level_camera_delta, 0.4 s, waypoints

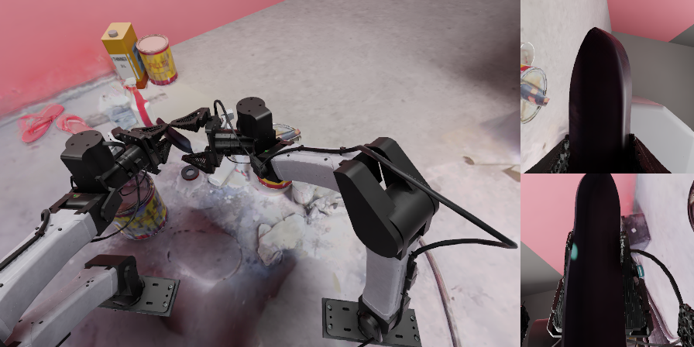R -181 435 397, -99 8 10, 6 98 -21, 94. L -224 442 431, 45 15 88, -7 -98 20, 35. Camera 868, 0 82 58, 100 0 0

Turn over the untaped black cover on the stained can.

R500500500500500500458 L501500500500500500493
